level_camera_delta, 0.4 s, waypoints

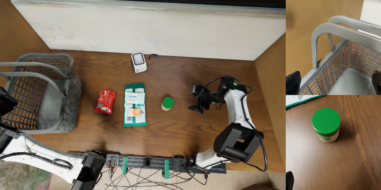R 288 744 294, -62 76 19, 30 0 96, 97. L -511 463 192, -56 32 76, 80 0 59, 80. Camera 908, 2 92 40, 100 -2 0

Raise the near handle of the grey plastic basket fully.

done
